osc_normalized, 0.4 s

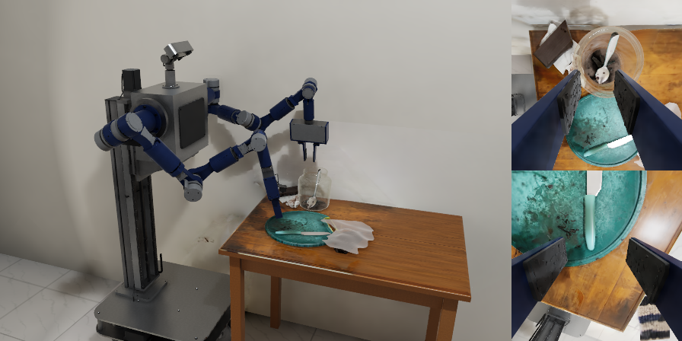R 464 -53 116, 22 10 -97, 39 -92 -1, 60. L 506 262 236, 0 26 -97, 100 -1 0, 33. Camera 947 -1614 875, -32 88 -34, 94 34 0

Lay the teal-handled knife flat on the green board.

done
